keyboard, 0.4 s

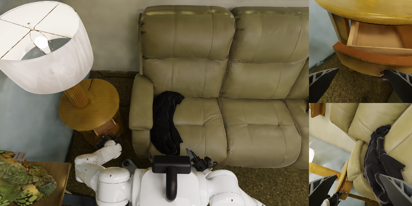R 221 1267 363, -48 14 86, 46 88 11, 85. L -389 1390 495, -46 70 54, 76 0 65, 85. Camera 1336, -1 86 51, 100 1 0

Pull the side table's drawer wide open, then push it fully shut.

L> a26 f1 w37 i1 j1
